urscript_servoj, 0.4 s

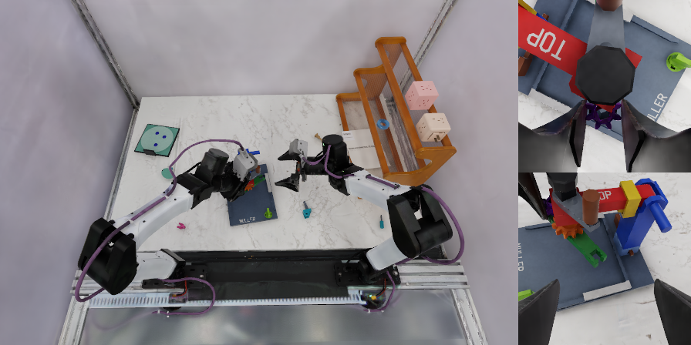R joints 22 88 44 18 -54 -29, 304 -37 149, 16 96 -23, 98 -14 13, 85. L joints -33 74 47 -20 14 16, 259 97 112, 41 -57 -71, -81 -58 0, 30. Camera -167 28 953, 50 0 -87, -1 -100 -1
servoj([0.3845, 1.5399, 0.7765, 0.3097, -0.9499, -0.5104]) # right
rq_move(3) # right
servoj([-0.5762, 1.2844, 0.8145, -0.3496, 0.2518, 0.2800]) # left
rq_move(165) # left

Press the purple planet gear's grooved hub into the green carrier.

rq_move(1) # right
servoj([-0.5743, 1.3053, 0.7773, -0.4070, 0.2394, 0.2822]) # left
rq_move(255) # left
